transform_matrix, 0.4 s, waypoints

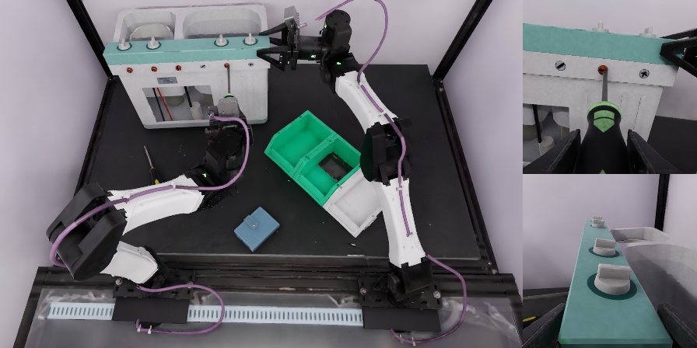R 539 52 311, 4 100 3, 100 -4 -1, 57. L 362 124 273, 99 9 -5, 10 -99 7, 31. Camera -176 22 955, 47 3 -88, 4 -100 -1
right matrix: 0.013 0.999 0.037 0.539 -0.027 -0.037 0.999 0.052 1.000 -0.014 0.026 0.311; gripper: 0.057
left matrix: 0.046 0.096 0.994 0.362 0.078 -0.993 0.092 0.124 0.996 0.073 -0.053 0.273; gripper: 0.031

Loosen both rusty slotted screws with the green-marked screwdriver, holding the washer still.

right matrix: 0.020 0.999 0.045 0.541 -0.027 -0.045 0.999 0.050 0.999 -0.021 0.027 0.311; gripper: 0.051
left matrix: -0.043 0.024 0.999 0.363 0.910 -0.411 0.049 0.129 0.412 0.911 -0.004 0.272; gripper: 0.019
